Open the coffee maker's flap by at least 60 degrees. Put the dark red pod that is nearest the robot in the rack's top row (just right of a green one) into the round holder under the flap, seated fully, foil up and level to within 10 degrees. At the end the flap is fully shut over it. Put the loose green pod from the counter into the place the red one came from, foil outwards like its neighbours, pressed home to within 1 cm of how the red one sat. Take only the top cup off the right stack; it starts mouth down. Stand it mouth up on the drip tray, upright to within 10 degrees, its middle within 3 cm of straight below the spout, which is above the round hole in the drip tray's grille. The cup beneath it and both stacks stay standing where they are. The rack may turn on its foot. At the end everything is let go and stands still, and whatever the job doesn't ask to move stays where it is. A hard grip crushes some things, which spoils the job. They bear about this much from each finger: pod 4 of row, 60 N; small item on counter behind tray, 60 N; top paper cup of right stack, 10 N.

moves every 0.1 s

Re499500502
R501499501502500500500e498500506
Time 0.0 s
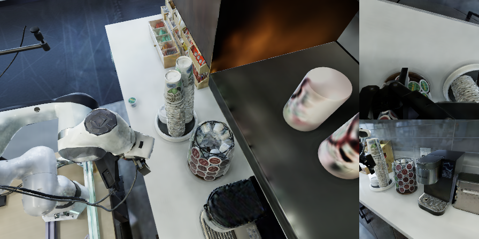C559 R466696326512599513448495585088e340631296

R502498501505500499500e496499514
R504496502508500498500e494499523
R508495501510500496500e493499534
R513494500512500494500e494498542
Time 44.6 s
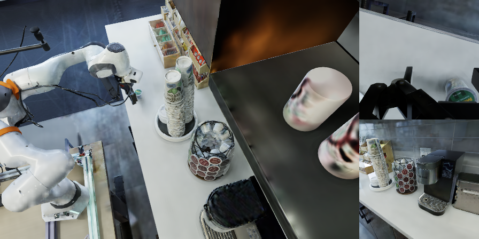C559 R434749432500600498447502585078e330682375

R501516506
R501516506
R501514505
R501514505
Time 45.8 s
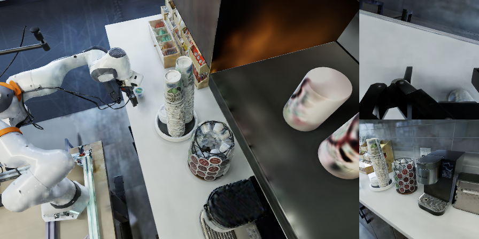C559 R434756433500600500447501585078e329685375

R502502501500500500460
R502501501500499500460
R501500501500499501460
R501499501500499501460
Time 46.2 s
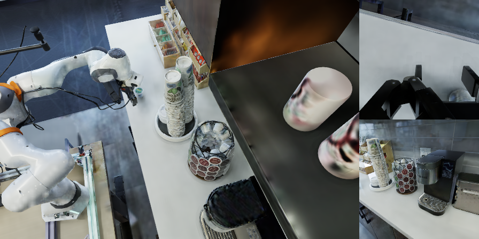C559 R434756433501600500448501585051e329686376

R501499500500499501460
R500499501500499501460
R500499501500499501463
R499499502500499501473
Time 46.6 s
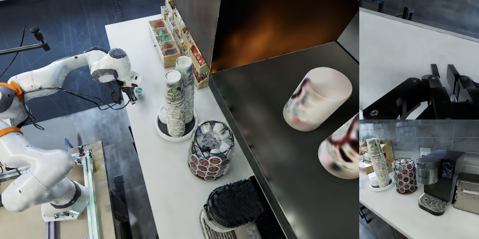C559 R435756433501600500447501585013e329686376

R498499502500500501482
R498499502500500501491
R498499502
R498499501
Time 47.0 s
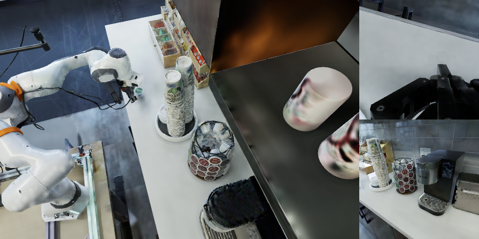C559 R435756433501600500447501585000e329686376

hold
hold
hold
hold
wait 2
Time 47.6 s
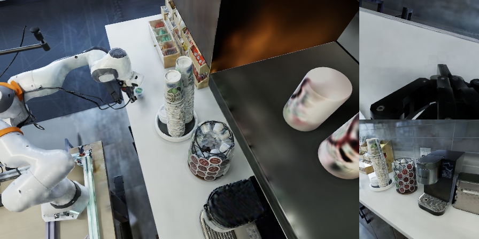C559 R435756433500600500447500585000e330685376

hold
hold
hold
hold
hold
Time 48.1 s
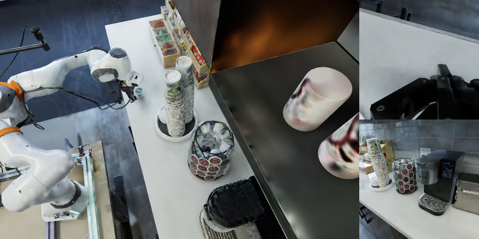C559 R434756433500600500447500585000e330685376

R505486508500500500532
R509471517500500500532
R513456525499500500540
R515447528499500500540
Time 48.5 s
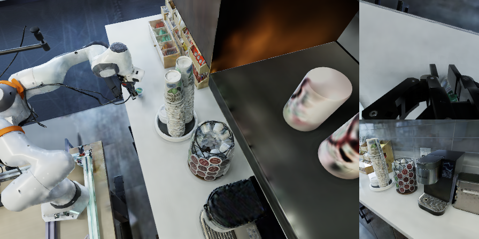C559 R436749438500600501447499585025e333683377

R514459526499501500540
R511475522499501500540
R508489517498500500540
R506497512497500500533
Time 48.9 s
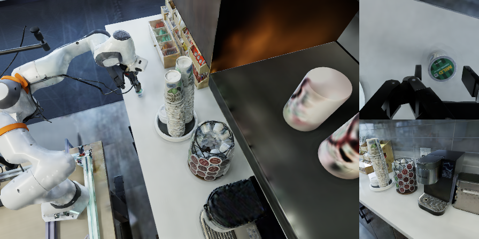C559 R440741445499600503447497585061e340680380

R504501510497500499524
R504502509497500499515
R503502508497500499506
R504501508
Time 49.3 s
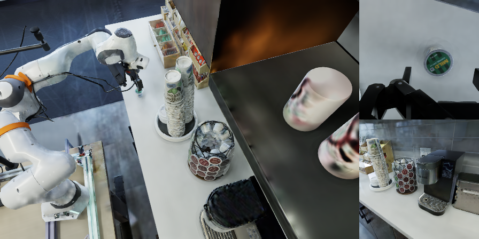C559 R441741449499600502447498585081e342680381

R503501507
R502501504
R501501502
hold
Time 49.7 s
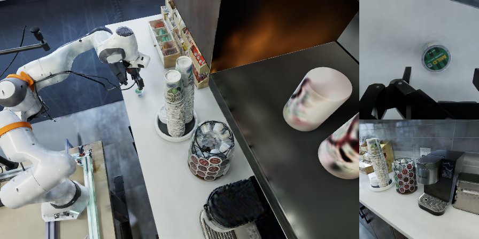C559 R442741450500600502447498585081e344680382

hold
hold
R499501499
hold
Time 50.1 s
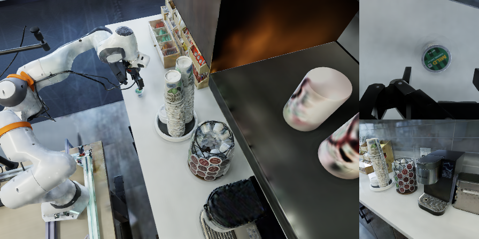C559 R442741450500600501447500585081e344680382

hold
hold
hold
hold
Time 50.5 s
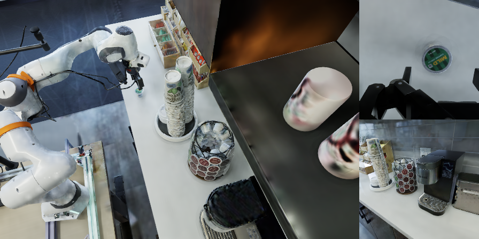C559 R442741450500600500447501585081e344680382

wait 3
R500512500
R500521501
R500528501
R503528502
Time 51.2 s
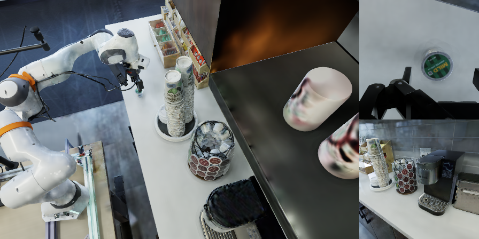C559 R441746450498600498447501585081e345681383

R505524503
R506520503503500497500
R507517503503501497500
R507516503503501497500
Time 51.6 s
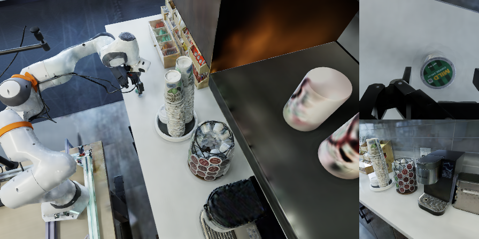C559 R440751450497600496447501584081e345682383

R507515502504501497500
R508515502504501497500
R508515502504501496500
R508513502503500496500
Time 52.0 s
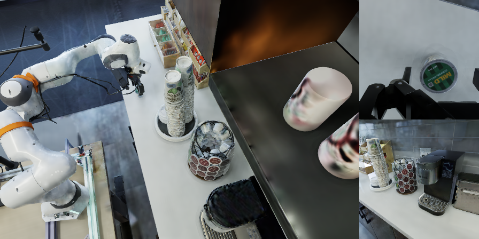C559 R440754450497600497447501585081e345683383

R507510502503500496500
R507507502503500496500
R507505502504500496500
R507505502504500496500
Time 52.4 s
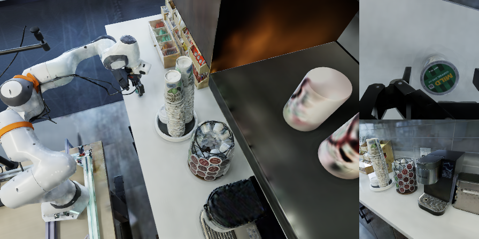C559 R441755450497600497447501585081e345684383

R507505502504500497500
R506505500503500497500
R503503498501499497460
R501501498501499498460
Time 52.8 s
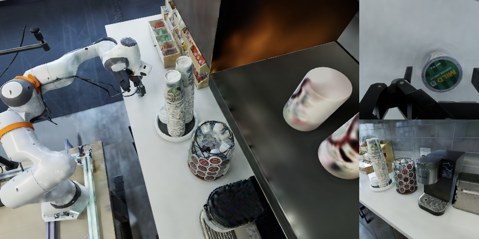C559 R443756451499600499448500585073e344686384

R499499498500499499460
R499497499500499500460
R500497500500500500460
R500498500500500500460
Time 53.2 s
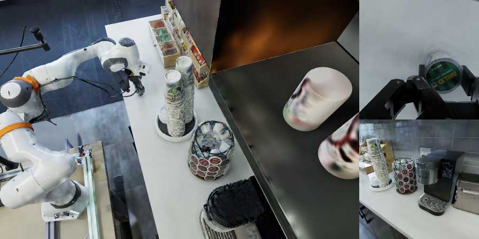C559 R442756450501600500447501585048e343686383

R500499500500500501460
R499500500500500501460
R499500500500500501460
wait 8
R499495500
R500490500
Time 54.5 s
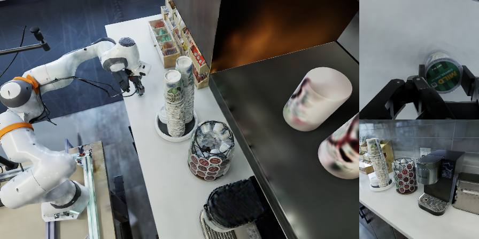C559 R442756450500600500447500585048e343686383

R500467500
R500444500
R502430490500499500490
R503425480500497499490
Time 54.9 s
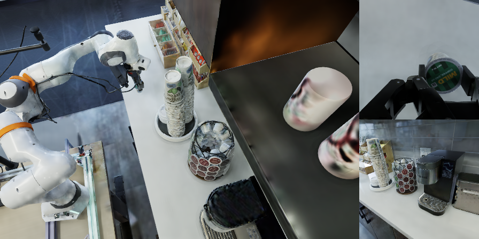C559 R443742449501600501447500585048e343683382

R505443467500496499490
R506462458501495499490
R506480451501494498490
R500488461501495499490
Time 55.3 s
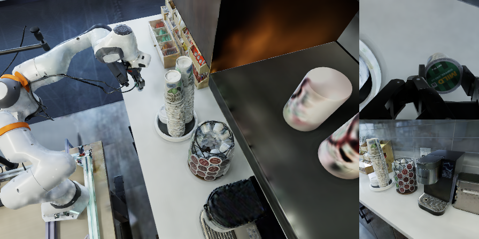C559 R447730439503600504443498582048e341677380

R501490459501495498490
R504491457500495497490
R508491451501495496490
R507493460500496496490
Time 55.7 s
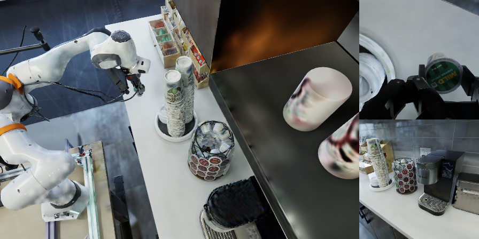C559 R448727428503600506439497579048e337676377

R508493459501496496490
R509493457501495495490
R510491451501494495490
R508493460500495496490
